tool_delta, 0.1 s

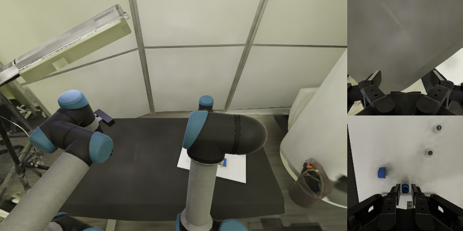R 161 929 715, 0 100 -1, 96 0 -26, 21. L -317 650 429, 2 100 2, 78 0 -62, 85. Camera 970, -2 72 69, 100 2 0

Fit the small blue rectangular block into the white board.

R502499482500501500500
